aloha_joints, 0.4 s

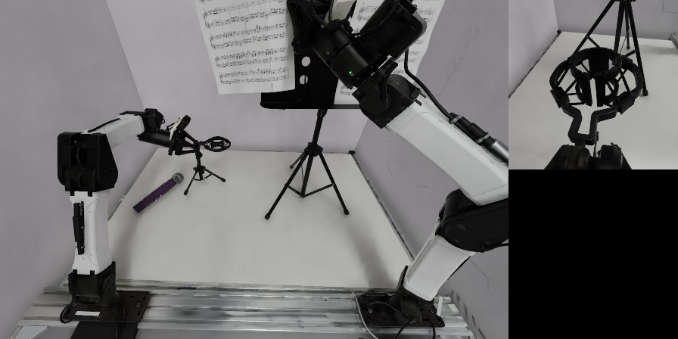R joints 50 98 122 5 9 -11, 327 -58 666, 68 56 47, -60 80 -9, 9. L joints -1 126 114 -58 69 67, 470 233 228, 10 -93 -35, -99 -11 2, 35. Camera -169 14 676, 76 -1 -66, 1 -100 2
[-0.018, 2.196, 1.992, -1.008, 1.201, 1.177, 0.37, 0.870, 1.712, 2.138, 0.080, 0.154, -0.187, 0.09]

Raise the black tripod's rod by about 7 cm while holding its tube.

[-0.018, 2.196, 1.992, -1.008, 1.201, 1.177, 0.00, 0.870, 1.712, 2.137, 0.084, 0.154, -0.187, 0.00]
